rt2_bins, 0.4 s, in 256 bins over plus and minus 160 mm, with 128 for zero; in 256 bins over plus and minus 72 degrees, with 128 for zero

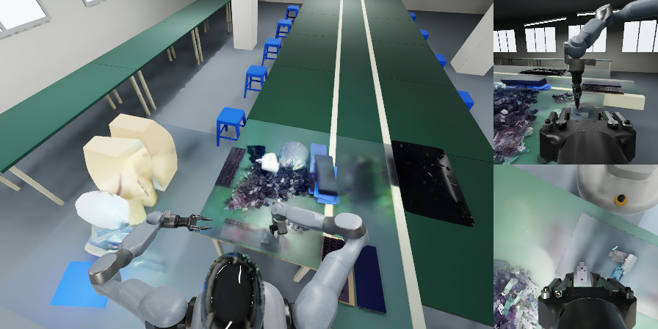R 450 -190 15, 0 -1 -100, -16 99 -1, 29. L 440 190 184, 1 -99 -17, -100 -1 -1, 43. Camera -45 -37 1284, 64 2 -77, 1 -100 -2

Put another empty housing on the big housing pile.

0 128 128 127 128 128 128 187 128 128 128 128 128 128 151
